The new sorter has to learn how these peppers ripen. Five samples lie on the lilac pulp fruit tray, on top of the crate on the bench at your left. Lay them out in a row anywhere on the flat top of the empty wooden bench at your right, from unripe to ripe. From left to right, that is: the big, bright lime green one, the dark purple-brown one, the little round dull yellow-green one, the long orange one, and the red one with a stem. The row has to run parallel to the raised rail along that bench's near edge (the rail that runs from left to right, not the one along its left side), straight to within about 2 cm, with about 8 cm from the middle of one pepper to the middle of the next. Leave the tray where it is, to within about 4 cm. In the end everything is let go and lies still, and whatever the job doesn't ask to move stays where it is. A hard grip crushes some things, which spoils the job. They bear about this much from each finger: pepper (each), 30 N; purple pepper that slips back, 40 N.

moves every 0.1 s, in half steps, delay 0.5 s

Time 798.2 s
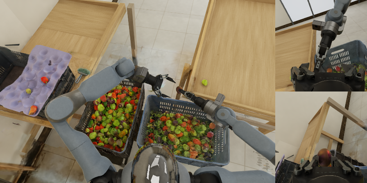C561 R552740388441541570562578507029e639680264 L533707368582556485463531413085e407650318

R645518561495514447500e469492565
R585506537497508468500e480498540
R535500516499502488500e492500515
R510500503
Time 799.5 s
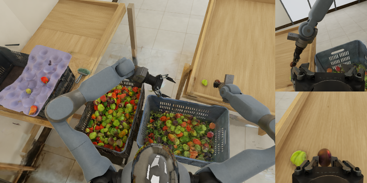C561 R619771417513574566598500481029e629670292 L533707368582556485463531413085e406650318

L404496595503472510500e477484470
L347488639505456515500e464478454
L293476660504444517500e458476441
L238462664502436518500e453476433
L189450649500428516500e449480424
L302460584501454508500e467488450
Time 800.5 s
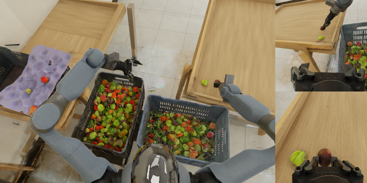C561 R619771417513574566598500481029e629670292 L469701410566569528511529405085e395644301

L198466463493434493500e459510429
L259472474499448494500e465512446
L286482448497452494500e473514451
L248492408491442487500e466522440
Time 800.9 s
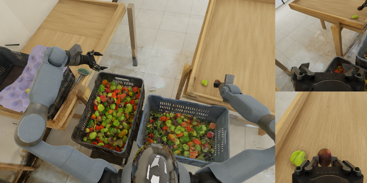C561 R619771417513574566598500481029e629670292 L424695417551571548542528413085e387644290

L300496431497456490500e470522455
L335506423497460490500e478522462
L320512395493454485500e475524453
L296532375494448481500e469538451
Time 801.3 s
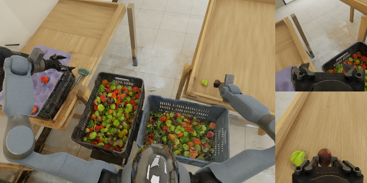C561 R619771417513574566598500481029e629670292 L379691410535573559570521432085e381646279

L350530394496458483500e478530462
L397520421497470488500e485522472
L442512454499484494500e491514485
L476506481500494498500e497506494
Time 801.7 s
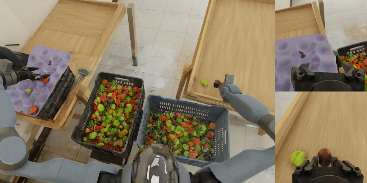C561 R619771417513574566598500481029e629670292 L331694388518573566593509464085e375651270

L494502495
hold
hold
hold
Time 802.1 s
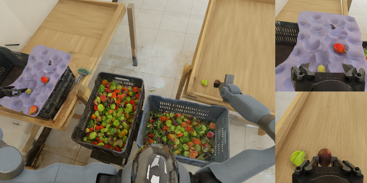C561 R619771417513574566598500481029e629670292 L313698374511573567598501482085e372655265

R500506500 L500512502500500500494
R500510500 L500522504500500500494
R502514500 L501532506500500500488
R500516500 L503532506500500500488
R500516500 L505530507500500500488e502498502
R500516500 L503530508500500500488e503494506
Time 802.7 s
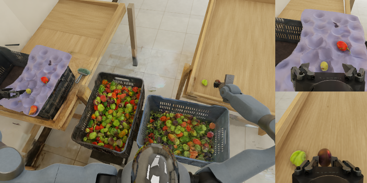C561 R619771417513574566598500481029e629670292 L312698374511573567598501482084e372656264

R500516500 L502532504496500500488
R500516500 L501532506498500500488
R500514500 L503528512500500500488
R500512500 L506526517500502500488
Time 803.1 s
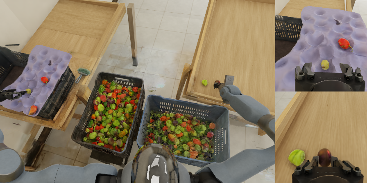C561 R620774417513574566598500481029e628671293 L312705376511573568598501482067e371657263

R498512500 L506524519500502500491
R498512500 L504524519500500500495
R498510502 L503516514e505496515
R498510502 L505512513500500500488e505492515
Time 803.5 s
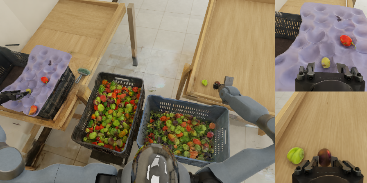C561 R620776417513574566598500481029e628672294 L312711377511573567598501482051e371658265

R498510502 L499514508498500502494
R498506500500500500514 L501510506498500500488
R498502502500500500513 L502500504500500500488
R496500502500500500509 L500498502500500500488
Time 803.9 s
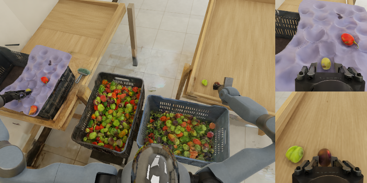C561 R620778417513574566598500481029e628672294 L313714381511573568598501482043e370659267

L500498500500500500488
L502500500500500500488
L502500500500500500488
L500502500500500500489
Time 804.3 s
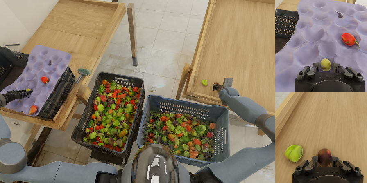C561 R620779417513574566598500481038e628673295 L313716381511574567598501482029e371659268

L498500500500500500489
L500500500500500500494
L500500500500500500494
R499490494500500500520 L502488500502500500494
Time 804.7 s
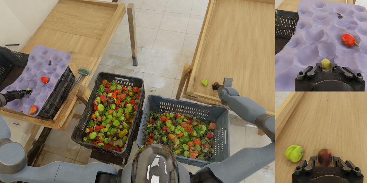C561 R620779417513574566598500481040e628673295 L314716382511573567598501482020e371659268

R497480486500500500520 L504478498502500500504
R498474482500500500514 L504474498
R498478480 L504472498502500500500
R498480482 L502474496
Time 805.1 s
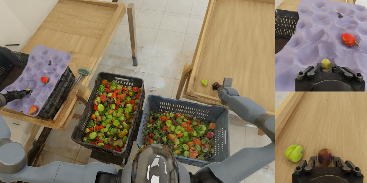C561 R620779417513574566598500481040e628672294 L313716381511574567598501482019e371658268

R500478482 L507476495504500498500
R500478482 L513478493506500499500
R498476482 L515480493508500499500e507482475
R498478480 L517480494508502499500e508480477
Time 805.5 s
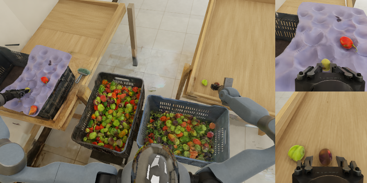C561 R619775414513574566598500481059e629671291 L314711381511572568598501482019e371657266

R498478482 L515480491506500499500
R500482484 L513482493506500499500
R499490490 L510490497
R503498494 L504498498
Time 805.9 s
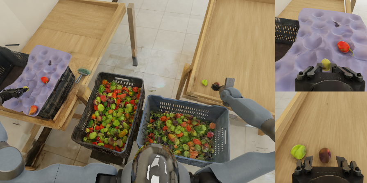C561 R619770411513574566598500481059e631670286 L316706380512569572598501483019e372655263

R502502496
R504502496
R504500498
R504500498
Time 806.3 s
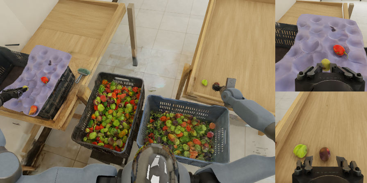C561 R618766408513574566598500481059e633670283 L318703379512566574598501483019e373653259

R502500498
hold
hold
hold
hold
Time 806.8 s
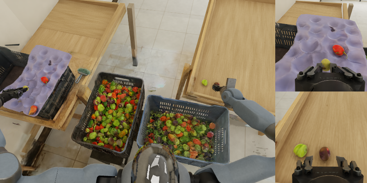C561 R618766408513574566598500481059e633670282 L318703379512566574598501482019e373653258

L513490511502504502500e504494504
L554464542505516511500e513480511
L616434582510530519500e526460521
L691412616515546528500e539442532
L768414632519562532500e552432545
L687456581510542517500e535458532
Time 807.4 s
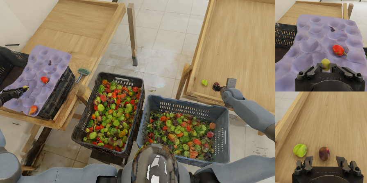C561 R618766408513574566598500481059e633670282 L320701381513566574598504480019e375650259

L728476571508548517500e542458540
L836484578515570526500e564444563
L776484550510556517500e552456545
L787524509505558511500e551466551
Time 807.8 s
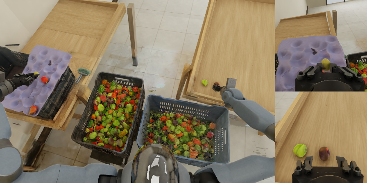C561 R618766408513574566598500481059e633670282 L354684401523560576586525455019e380643264

L880552478507578511500e573464574
L805542467501562508500e559470556
L771568423498558504500e555482554
L821586372498572498500e572484568
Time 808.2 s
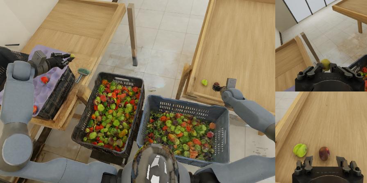C561 R618766408513574566598500481059e633670282 L411679415545558568556541428019e393631275

L753570383494556499500e559486550
L688570374492546497500e548496543
L698564349493552493500e555498550
L697572319486554495500e559500550
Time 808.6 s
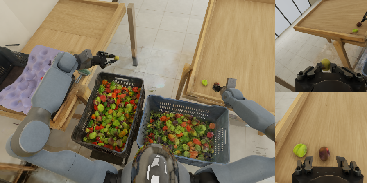C561 R618766408513574566598500481059e633670282 L476688405569558543516546413019e405626286

L602542390490530495500e531504529
L537518453496512498500e511502511
L507504491
hold
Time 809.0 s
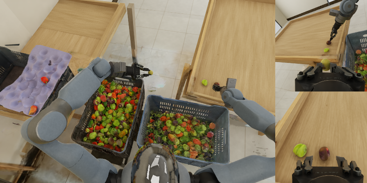C561 R618766408513574566598500481059e633670282 L522702376581557511482542411019e415625295

hold
hold
R484502494499500506500e505504492
R442506474500496524500e515518471
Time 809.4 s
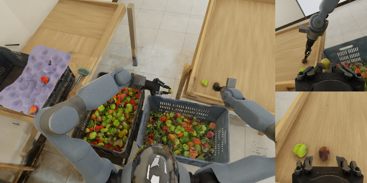C561 R618766408513574566598500481059e633670281 L530706366583556502475540412019e420624299

R384500452503488547500e528536441
R332478433505484565500e535556413
R293436419510478577500e535572397
R274384409518474584500e526584386
R281338397523472587500e514594381
R304302390528472583500e502598386
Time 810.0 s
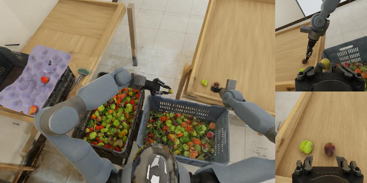C561 R608768402498575566597516484059e636675274 L530706366583556502475540412019e420624299

R345296384529474573500e490592397
R379306389530476561500e482584416
R419346407525482547500e480564438
R456404439515490528500e486538462
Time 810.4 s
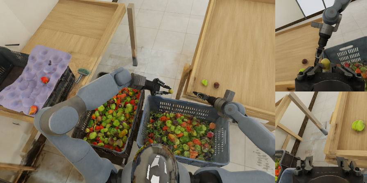C561 R561742381442545568566574507059e640692251 L530706366583556502475540412019e420624299

R485460474507496511500e493514485
R497488494
hold
hold
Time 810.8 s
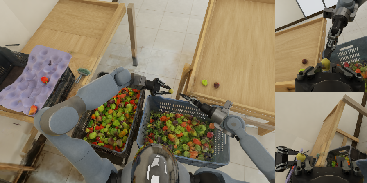C561 R539708362422505563530591530059e639706236 L530706366583556502475540412019e420624299

hold
R493496507500500500495
R485494513500500500495
R481496512500500500490
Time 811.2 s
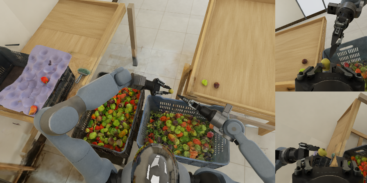C561 R538705360421502562527591532059e638708234 L530706366583556502475540412019e420624299

R483496510500500500490
R483496508500500500490
R487498505500498500493
R487500505498498500492
R491500509498500500494
R491500509
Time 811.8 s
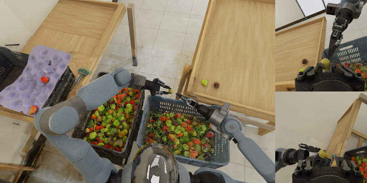C561 R535704362422502562527591532050e640705238 L530706366583556502475540412019e420624299

R491502509
R491500509
R493500507
R495500508
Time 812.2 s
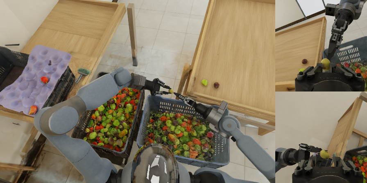C561 R532704363421502561527591531040e641701242 L530706366583556502475540412019e420624299

R493502507
R493502507
R493502507
R493502507500500500495
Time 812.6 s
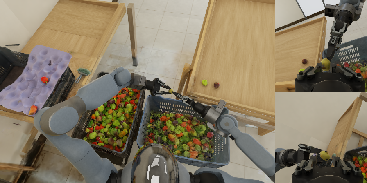C561 R530704364421502561527591531039e641698245 L530706366583556502475540412019e420624299

R493502507500500500495
R495504508500500500490
R495504510500500500490
R495502506500502500490
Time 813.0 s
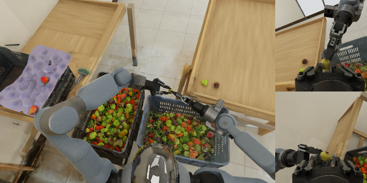C561 R529703366421502561527591532039e641695247 L530706366583556502475540412019e420624299

R498498502500500502490
R498498500500500502490
R498498500500500500490
R498498500500500500490
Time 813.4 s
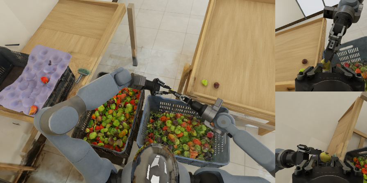C561 R528704367421502562528591532028e642693250 L530706366583556502475540412019e420624299

R498500498500500500490
R498500498500500500495
R498500500500500500495
R498498500500500500495 L500500500500500500540
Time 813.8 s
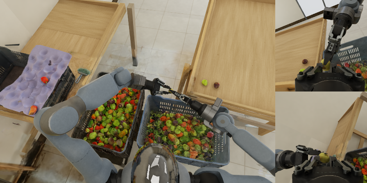C561 R528704367421502562527591532023e642692250 L530706366583556502475540412019e420625299

R498498498500500500505 L500500500500500500540
R500500500 L500500500500500500540
L500500500500500500537
R504500502 L500500500500500500525
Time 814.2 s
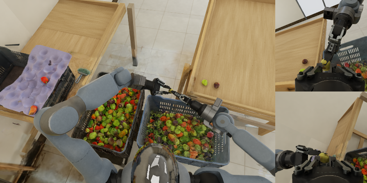C561 R527704367421502562527591532022e642692250 L530706366583556502475540412024e420625299

L500500500500500500514
hold
hold
hold
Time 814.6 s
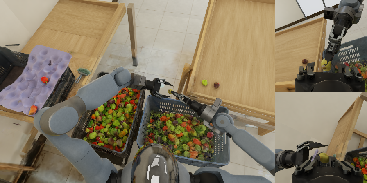C561 R527704367421502562527591532022e642692250 L530706366583556502475540412077e420625299

hold
hold
hold
hold
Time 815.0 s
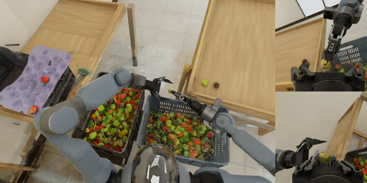C561 R527704367421502562527591532022e642692251 L530706366583556502475540412085e420625299

hold
R509514511498502496500e500496504
R536550538498506482500e501492510
R577598574494514461500e500486520
R626638607492524445500e499484528
R673658622491528435500e498488538
R717672625485532428500e497494546
R749666618483536426500e497502550
R767652600483538426500e495510554
R768632573483538430500e495518550
